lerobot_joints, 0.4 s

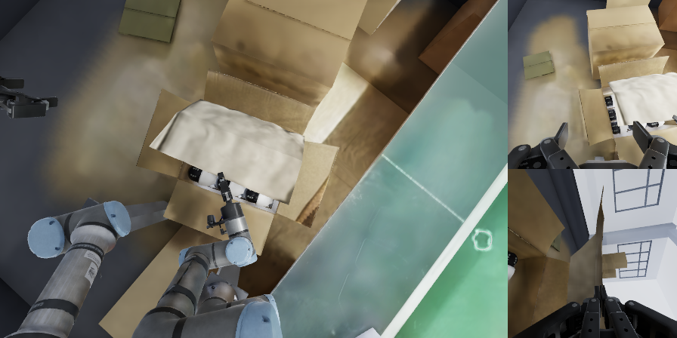R joints -48 -112 -150 -107 -97 96, 408 -45 47, 65 74 -16, 20 4 98, 4. L joints -44 -54 -110 -86 71 41, 375 343 429, 46 0 -89, 3 -100 1, 88. Camera 430 -175 952, 7 4 -100, 50 -86 0
{"right_j1.pos": -48.5, "right_j2.pos": -111.7, "right_j3.pos": -150.4, "right_j4.pos": -107.1, "right_j5.pos": -97.1, "right_j6.pos": 95.9, "right_grip.pos": 5, "left_j1.pos": -43.9, "left_j2.pos": -53.9, "left_j3.pos": -110.1, "left_j4.pos": -85.8, "left_j5.pos": 70.6, "left_j6.pos": 40.8, "left_grip.pos": 100}

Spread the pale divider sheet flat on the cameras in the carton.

{"right_j1.pos": -47.3, "right_j2.pos": -118.9, "right_j3.pos": -150.7, "right_j4.pos": -101.4, "right_j5.pos": -96.2, "right_j6.pos": 97.2, "right_grip.pos": 0, "left_j1.pos": -43.9, "left_j2.pos": -53.9, "left_j3.pos": -110.1, "left_j4.pos": -85.8, "left_j5.pos": 70.6, "left_j6.pos": 40.8, "left_grip.pos": 100}
